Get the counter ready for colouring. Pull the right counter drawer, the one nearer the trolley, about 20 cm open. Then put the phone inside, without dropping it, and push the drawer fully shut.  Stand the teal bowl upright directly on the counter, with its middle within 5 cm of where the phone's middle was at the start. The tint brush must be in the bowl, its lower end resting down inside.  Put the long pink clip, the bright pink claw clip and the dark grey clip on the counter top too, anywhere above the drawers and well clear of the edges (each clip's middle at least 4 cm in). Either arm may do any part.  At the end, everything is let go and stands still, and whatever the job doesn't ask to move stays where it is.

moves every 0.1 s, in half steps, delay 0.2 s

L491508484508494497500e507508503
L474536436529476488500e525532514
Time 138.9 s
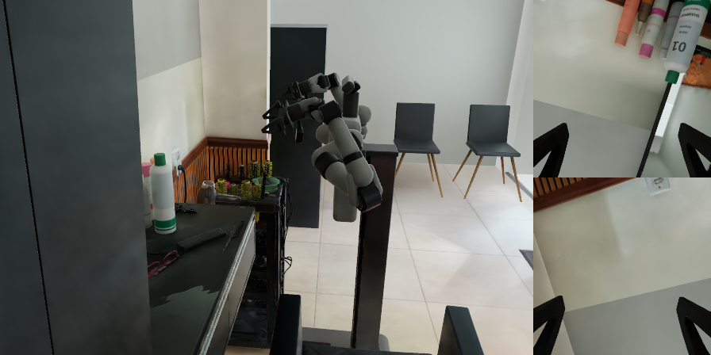C520 R512599758408536513476472407090e605645782 L495600636408537515496530405089e577646586

L453582374553452474500e550560532
L456638328569432461500e573580550
L481684314578422455500e585582568
L519716327577420453500e591578581
L551718359570426454500e585564585
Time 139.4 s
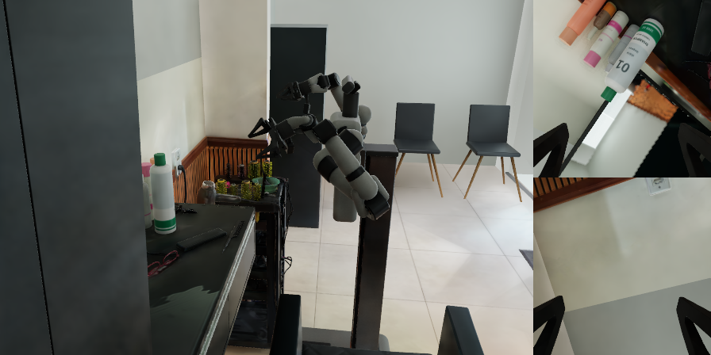C520 R512599758408536513476472407090e605645782 L486619611415552500536559428089e585656592

L564684403553440463500e570544575
L549616446533462476500e544526552
L525548480514484491500e518510524
L507510494
hold
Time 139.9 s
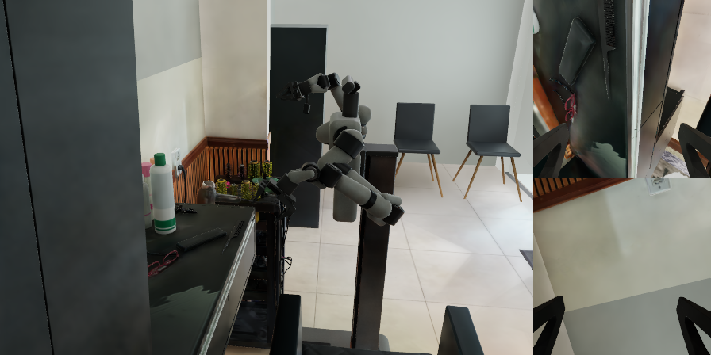C520 R512599758408536513476472407090e605645782 L495661584437578491578561487089e602668608

hold
hold
L495516491502500507460
L487532484502500512460
L484552474504500517460e490538541
L482560463505498521470e480548550
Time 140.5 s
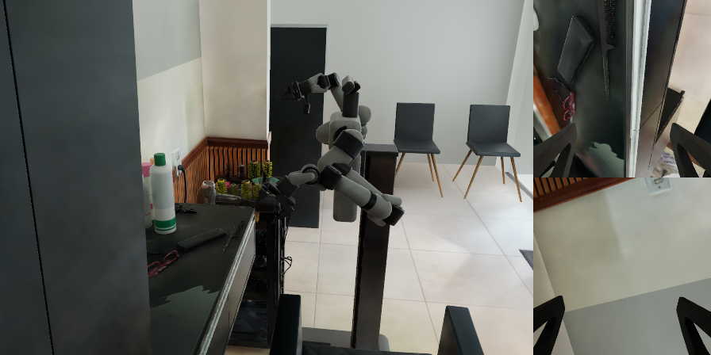C520 R512599758408536513476472407090e605645782 L494662584435576492576564487065e602670609

L483546467505496519486
L485542468503496519500
L478550468504500523500e468536539
L482556469505500519500e459540544
L480548469506496522500
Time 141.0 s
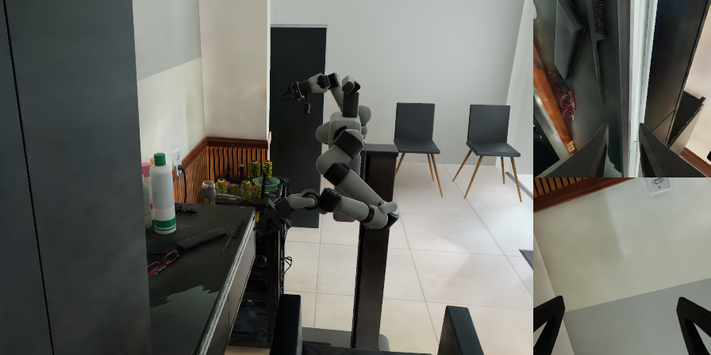C520 R512599758408536513476472407090e605645782 L489676577425565493566574488024e600677617

L478548470504498523500
L479552472505500519500
L484544476505498515500e464516514
L481530484502500512500e463514513
L480524490503500510500
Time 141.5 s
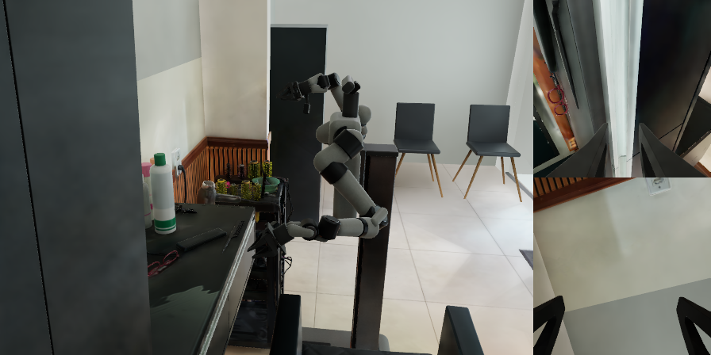C520 R512599758408536513476472407090e605645782 L485689569415553494553584491024e592682623

L485520490503500508500
L488518493502500507500
L488514497
L487508499
L485506500
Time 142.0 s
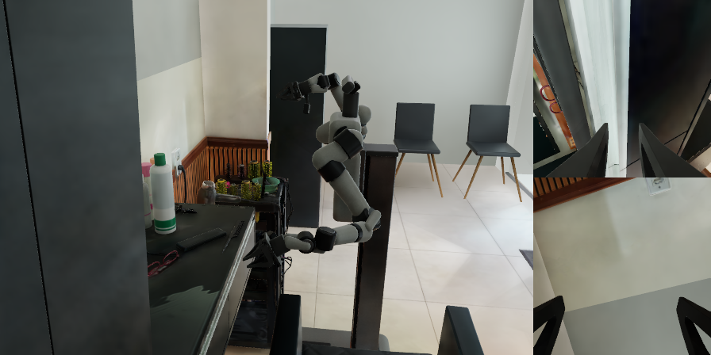C520 R512599758408536513476472407090e605645782 L481694566412547494547588492024e587684624

L486508499
L486508499
L492506499
L496502500
hold
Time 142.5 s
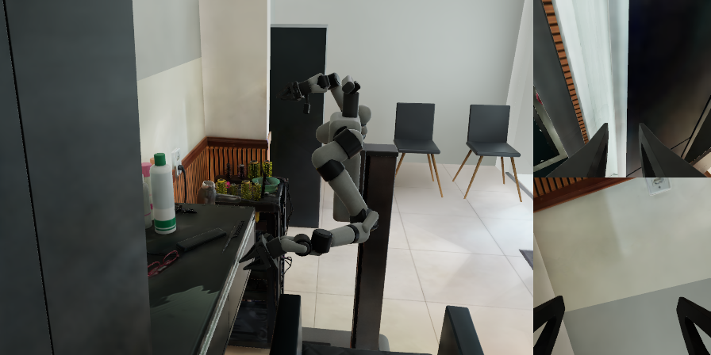C520 R512599758408536513476472407090e605645782 L478696566412547494547588492024e585685624

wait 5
L494504500
L488506497
L488504497
L490502498
L488504497
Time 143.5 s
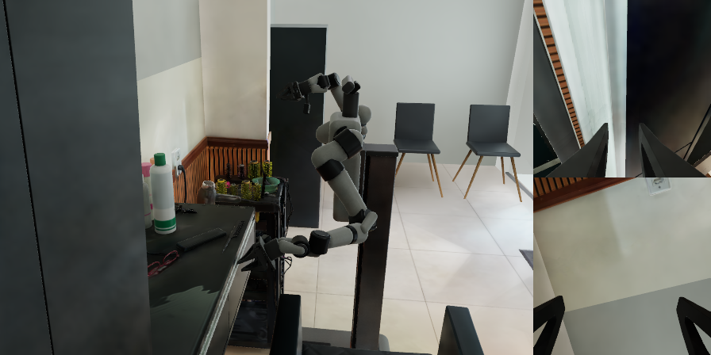C520 R512599758408536513476472407090e605645782 L476697566412546495547588492024e583685623

L490506498
L495502496499500487500
L501500498498500473500
L500494500496500466492
L500494500494500465492
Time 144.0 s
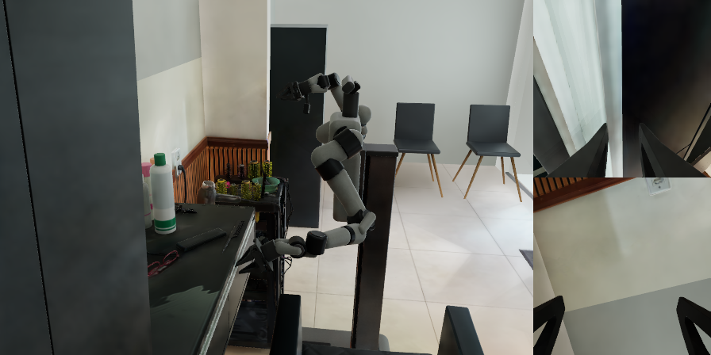C520 R512599758408536513476472407090e605645782 L475699566415552495552585492024e582684621

L498494499495500479484
L500496500498500493489
hold
hold
hold
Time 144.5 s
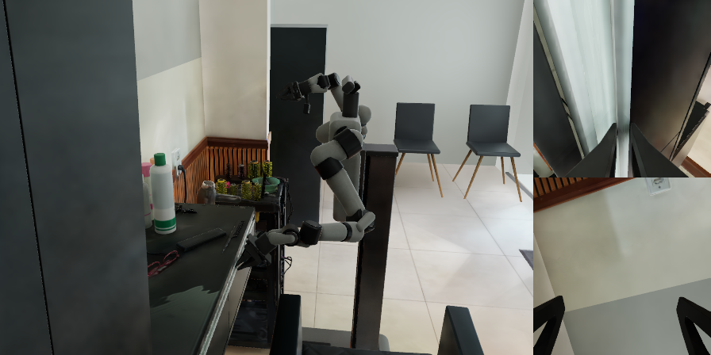C520 R512599758408536513476472407090e605645782 L474698565425566493566575490011e580683617

hold
hold
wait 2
L511500500
L522500498
L541500495
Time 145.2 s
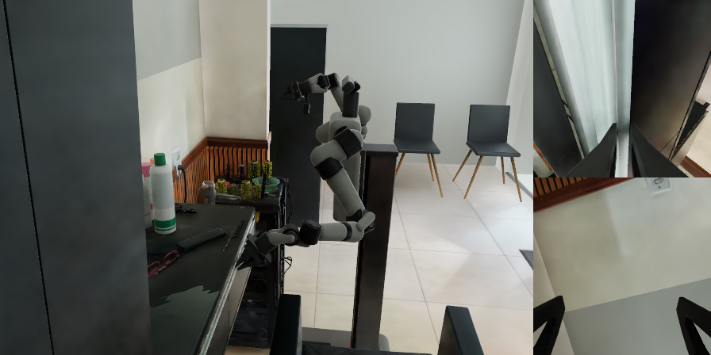C520 R512599758408536513476472407090e605645782 L474698565425566493566574490011e581683618

L553500491
L566500490
L573498488
L549500491
L549500491
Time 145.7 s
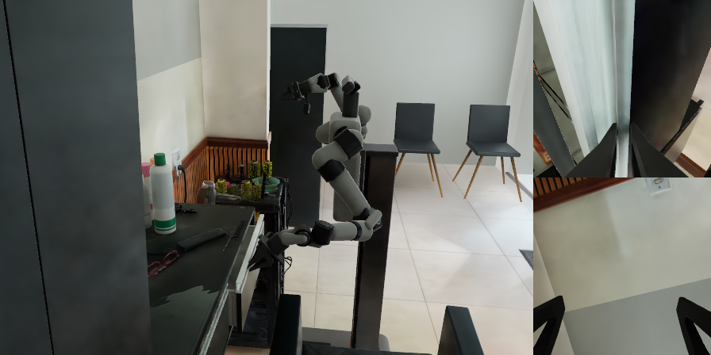C520 R512599758408536513476472407090e605645782 L485698564426567493567574490010e587682619

L559500493
L550500492e509506525
L552500493e504508527
L554498493
L545496496
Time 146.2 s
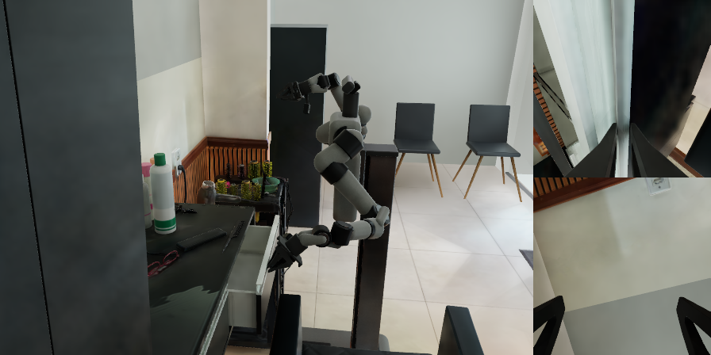C520 R512599758408536513476472407090e605645782 L498698562426567492567573490010e595681623

L552498494
L554498493e503504520
L547498495e491508522
L540498496
L531500497
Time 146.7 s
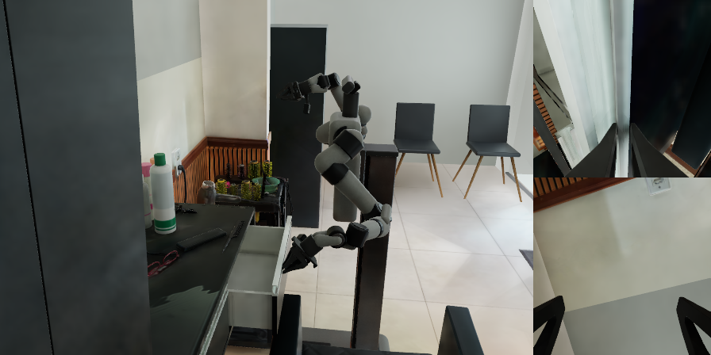C520 R512599758408536513476472407090e605645782 L511698560426567492568573490010e597681626

L536498497
L536498497e493504512
L522500500e480510512
L513498499
L513498501
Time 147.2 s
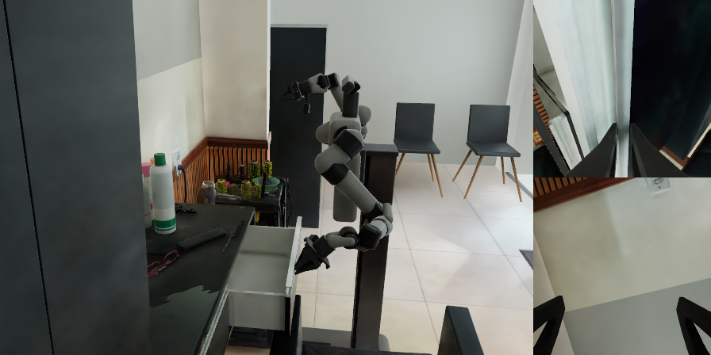C520 R512599758408536513476472407090e605645782 L519698559426567493568573490010e598681628

L517498500
L518498498
L518498498e493502506
L518498498e493504506
L513498501
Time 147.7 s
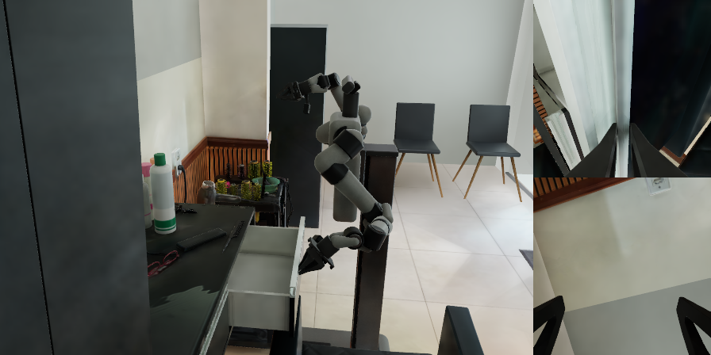C520 R512599758408536513476472407090e605645782 L522698558426567493568573490010e597682629

L504498501
hold
hold
hold
hold
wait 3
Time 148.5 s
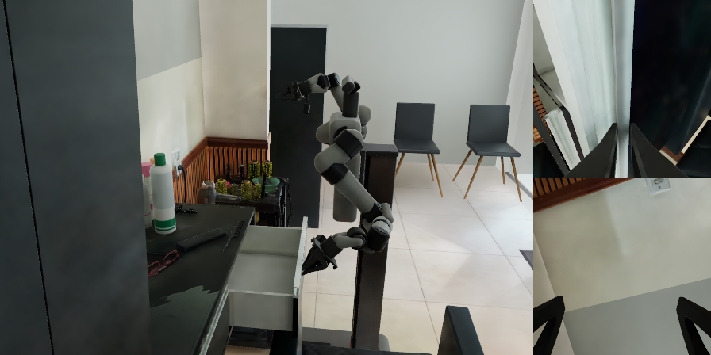C520 R512599758408536513476472407090e605645782 L524698558426567493567573490010e597682629

hold
L502502501500500500514
L504504501500500500508
L513494501500500500505
L520484499
L526468495
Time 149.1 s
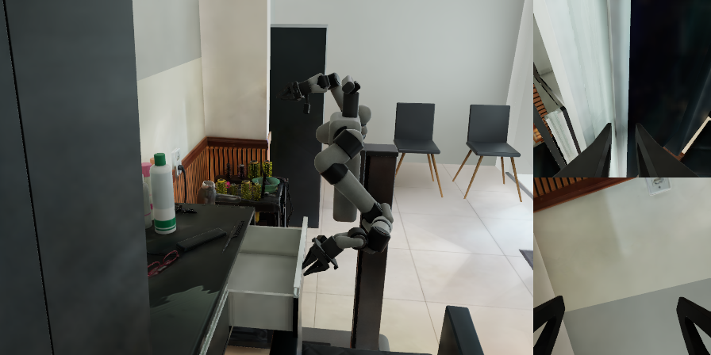C520 R512599758408536513476472407090e605645782 L525698559425566493567574490018e597682629

L524462494
L506436491498498493500e516486481
L490420492497500490500e506484468
L472412495496500488500
L466420499497502481500
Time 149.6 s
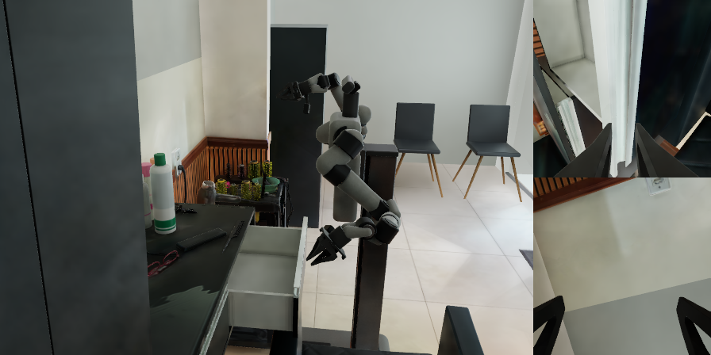C520 R512599758408536513476472407090e605645782 L530687559425566493566574491018e603679628

L476442501496502483540
L483460500497500486540
L489482500499500491540
L497496497498498493530
L499504497500500496519
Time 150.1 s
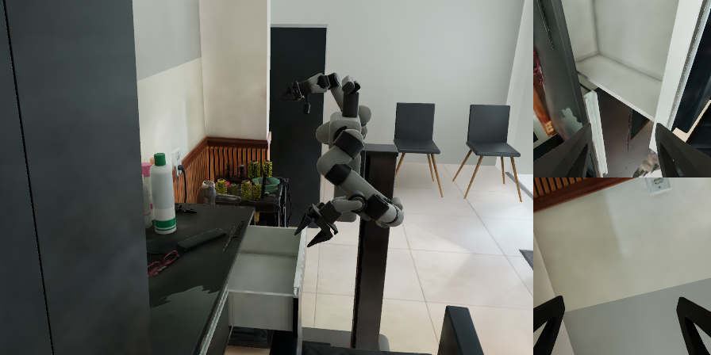C520 R512599758408536513476472407090e605645782 L523670559431572492572568490057e605674620

L499504497500498496507
L499504497
L501504496
hold
hold
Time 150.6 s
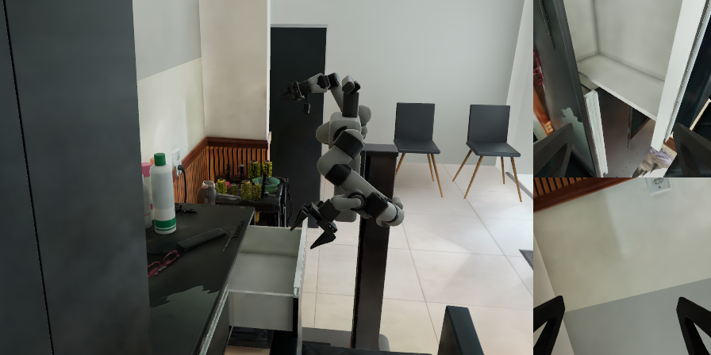C520 R512599758408536513476472407090e605645782 L523670559431572492573568490080e605673619

hold
hold
hold
L494500500500502500500e497500497
L480498503500506500500e493496484
L462494504500512500500e488492471
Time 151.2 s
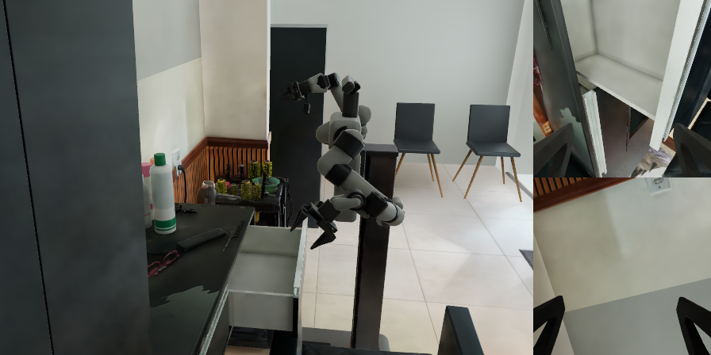C520 R512599758408536513476472407090e605645782 L523670559432573492574567490080e605673618

L439492508500518500500e481486456
L423486511500522500500e471480443
L407484519500526500500e462472433
L395482526501528498500e453466428
L389484532500530496500e444458424
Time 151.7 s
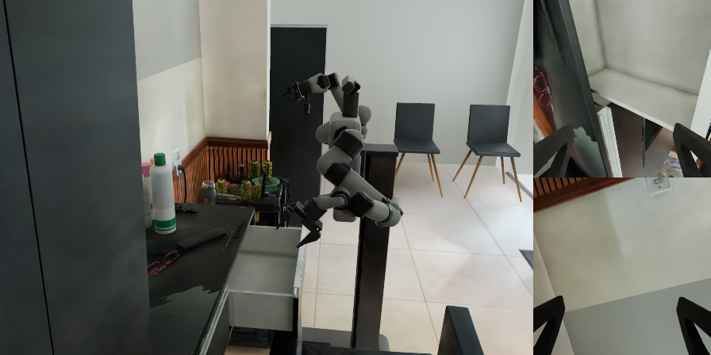C520 R512599758408536513476472407090e605645782 L511669561434575501573565479080e600669609

L384484538497532492500e434448422
L384486545495532490500e426440426
L386490550492532486500e417432431
L391494554489530483500e413424438
L397498554488528482500e408420449
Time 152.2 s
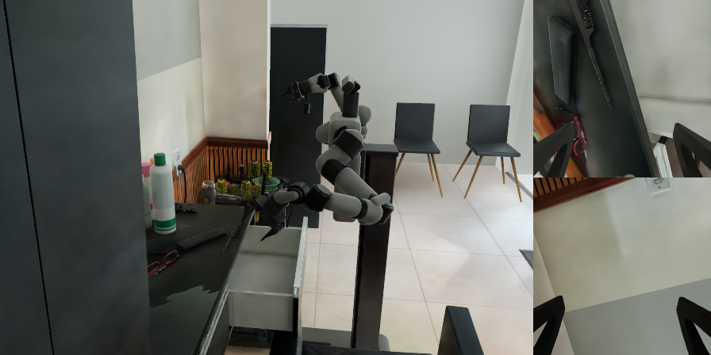C520 R512599758408536513476472407090e605645782 L484668571444581516571557459080e586657591

L406502553484526481500e406416461
L415506546480524479500e406414472
L424504539478520480500e407412485
L432504531477516482500e412414495
L442506527477514482500e416420506
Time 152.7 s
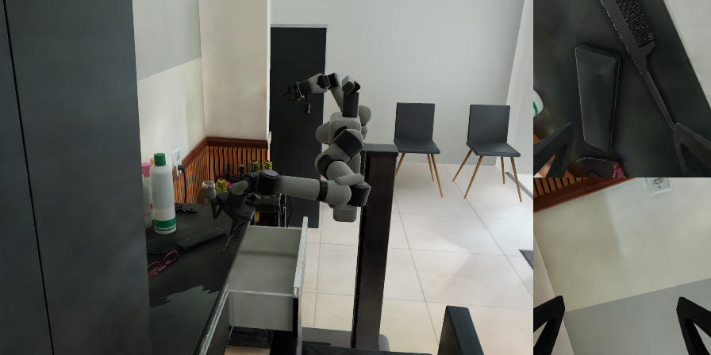C520 R512599758408536513476472407090e605645782 L462671584464592515568537437080e563638581

L453514520478512480500e422428512
L457500511475508486500e433430517
L453482505477508493500e440436522
L461482502478506496500e450446523
L474492496483504495500e462460520
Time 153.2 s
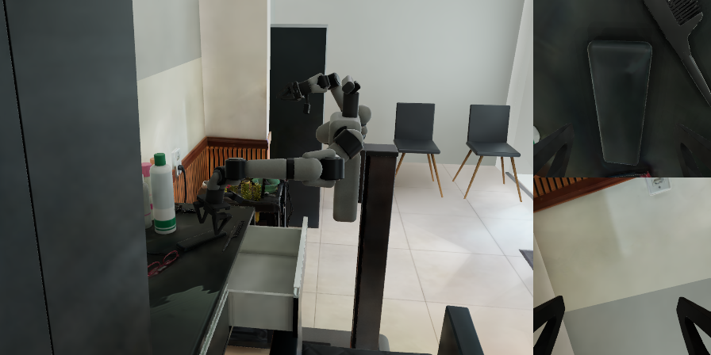C520 R512599758408536513476472407090e605645782 L450674588481598498565511425080e545620582

L484496496489502496500e474472516
L488494497494500498500e483482511
L492494499e494492504
L496496500
L498496499
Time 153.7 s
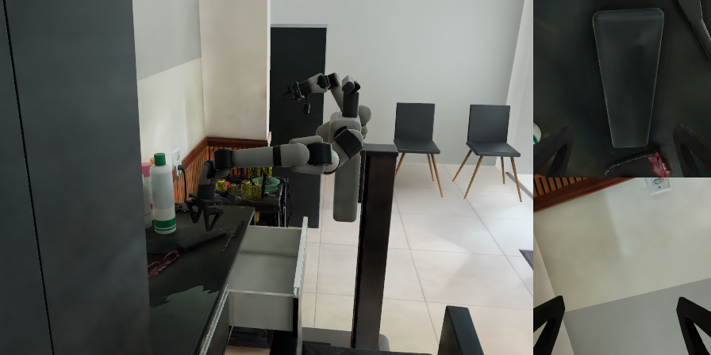C520 R512599758408536513476472407090e605645782 L446673587485598485563498422080e537612586

L498496499
L497496501
L497496501
hold
hold
hold
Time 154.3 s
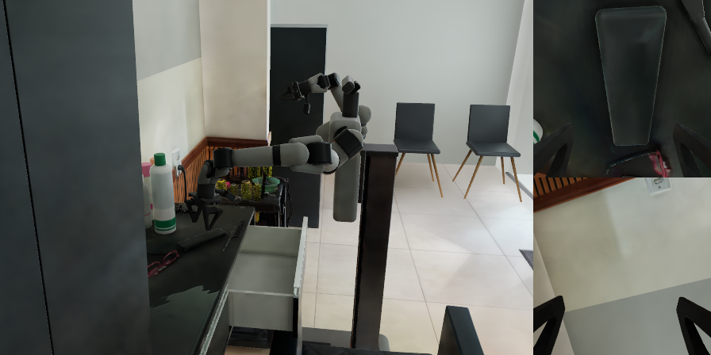C520 R512599758408536513476472407090e605645782 L445672588485598486563498422080e537612586

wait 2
L501516492500498500495
L502532484500494500495
L504530484
L506532490
L500526494
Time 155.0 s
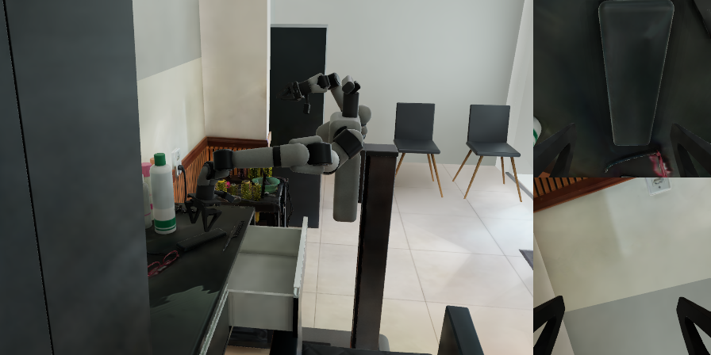C520 R512599758408536513476472407090e605645782 L445674587484598487565500424076e537612586

L499526491
L500522494
L500520496e491486505
L498516495e491484505
L497512497
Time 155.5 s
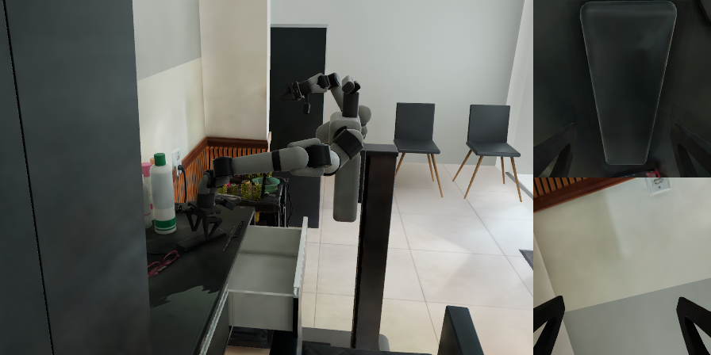C520 R512599758408536513476472407090e605645782 L445680585485598487566501425076e536614587

L493502506
L497508501
L497514501
L500512500
L500506500e497490503
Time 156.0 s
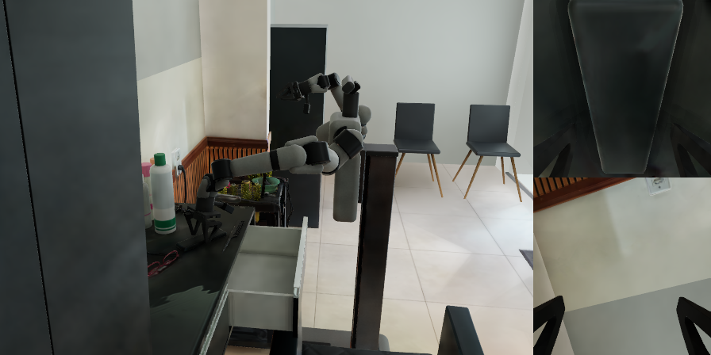C520 R512599758408536513476472407090e605645782 L445683584485598487566501425076e535612587

L499502497497500501460e497488503
L498498499497500501460
L500500506498502499460
L501502503498502499460
L501500503498500499460
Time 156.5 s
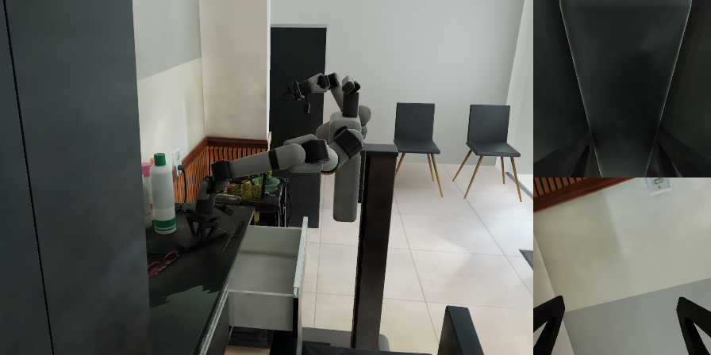C520 R512599758408536513476472407090e605645782 L444684583484598486567500425048e534611588

L499500502500500500460
hold
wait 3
L500480500
L500460500
L513432494501496503490
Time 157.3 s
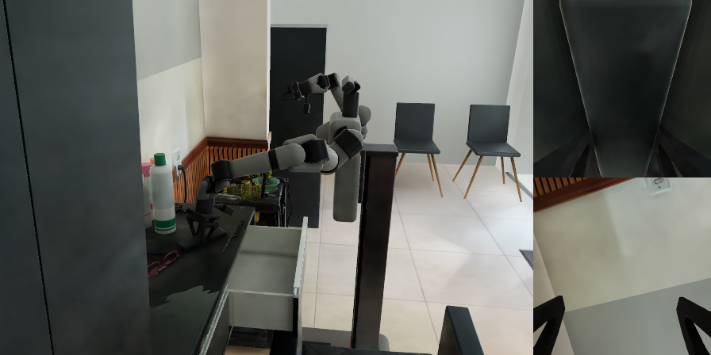C520 R512599758408536513476472407090e605645782 L444684584485598486566500425048e535611587

L529416492504492506490
L550444483508486512490
L562478479509482514490
L568502479514480514490
L572510477513478510490
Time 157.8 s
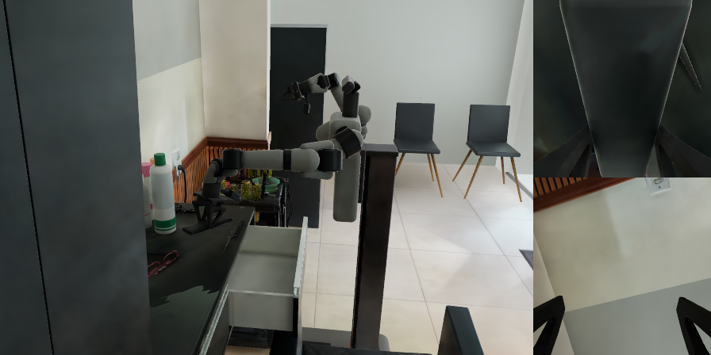C520 R512599758408536513476472407090e605645782 L451669581482597485570502429048e546617582

L572510477512478509490
L571510478509480510490
L573510477509480510490e580554514
L574512475509480510490e581542517
L575518480510480508490
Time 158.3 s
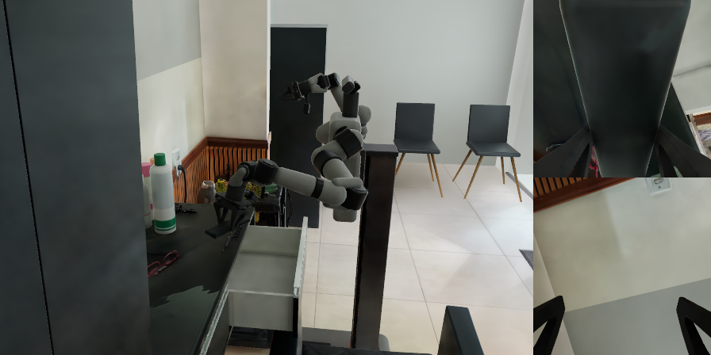C520 R512599758408536513476472407090e605645782 L468669576474596488580515442048e565644582

L569516484510482508490
L559506480510484508490
L549504485507486505490
L539504489505490504490
L531502493505492504490
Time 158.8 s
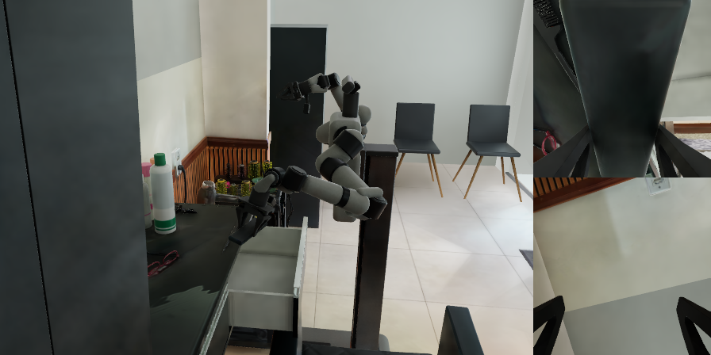C520 R512599758408536513476472407090e605645782 L484670571468594489586524455048e581653587

L519502495503494503490
L516502498
L517500496501496503490e519502505
L518498492503494503490
L517502496503494503490
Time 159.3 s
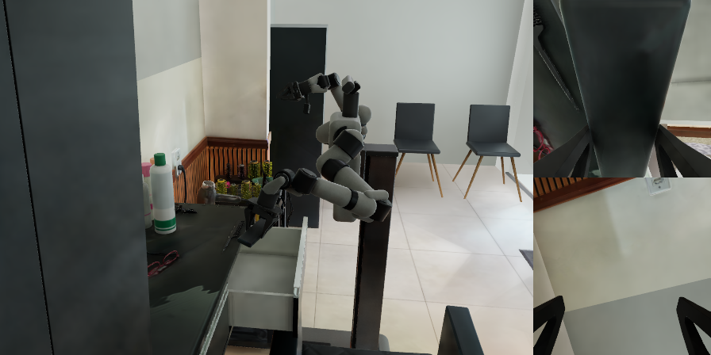C520 R512599758408536513476472407090e605645782 L489671569467594489588527460048e586656590

L516502498503496503490
L515498495502496505490
L512500498
L504498500
hold
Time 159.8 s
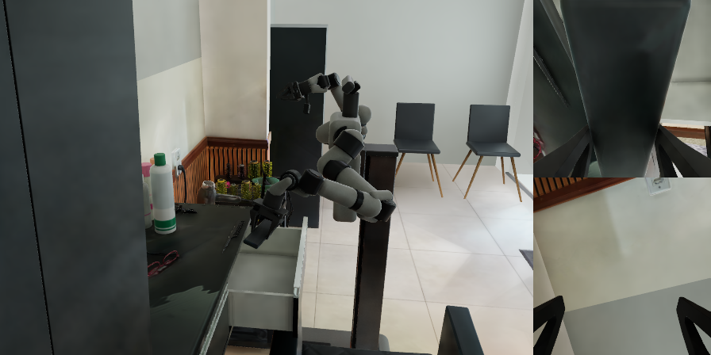C520 R512599758408536513476472407090e605645782 L493671568466593489589528463049e589657591

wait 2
L502518501501498498490
L504540500500498494490
L506566500498498488490
L507576498497496486490
L506572500496496488490
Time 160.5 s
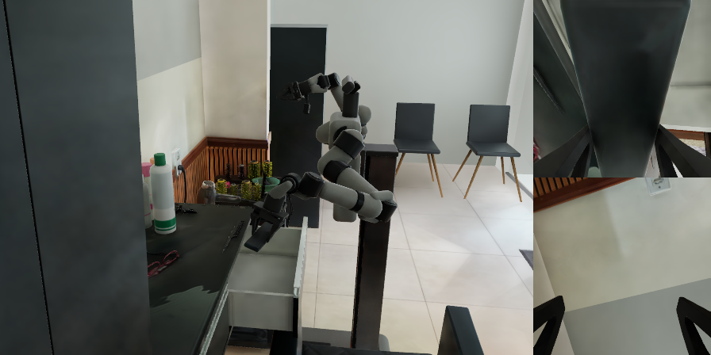C520 R512599758408536513476472407090e605645782 L493676568468594489589527464049e590658592

L506570500494496487490e499518508
L504572500494498487490e494520509
L504572500496496488490
L501540496498496495490
L500542500498498495490
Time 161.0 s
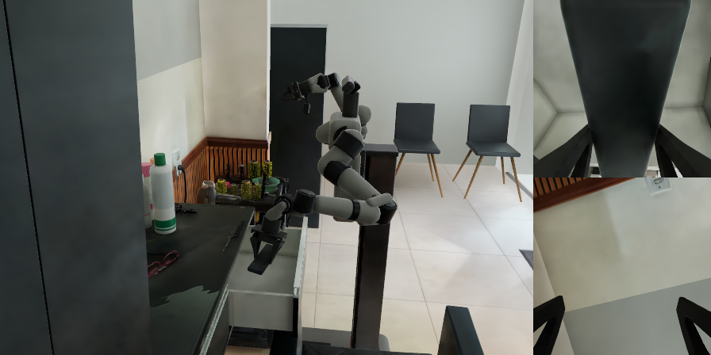C520 R512599758408536513476472407090e605645782 L495695568480597485593514465049e591660593

L501558498495498490490
L506578502497498486490e487516506
L501544498497498492490e488518508
L496538494499498497490
L497546492497498497490
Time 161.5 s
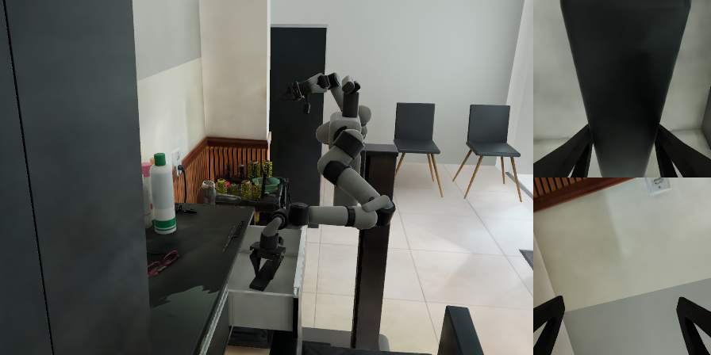C520 R512599758408536513476472407090e605645782 L496709569488598482594505466049e590662593

L502558501498498493490
L503532499
L498522493e492516510
L496524494e491518512
L498528499501498498490
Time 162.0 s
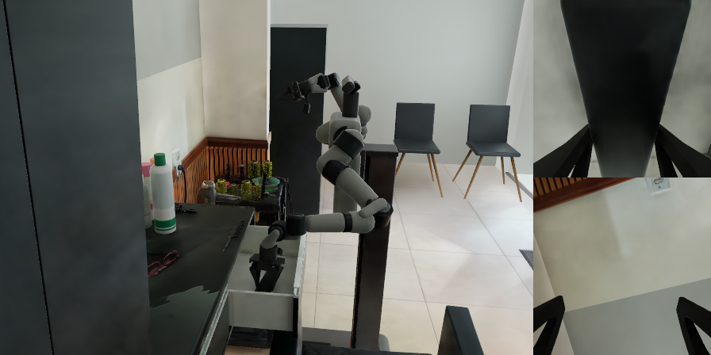C520 R512599758408536513476472407090e605645782 L496719568492598481595502468049e588664594

L503520499
L499516497
L497514497
L498516499499500497490
L499512497e494514510
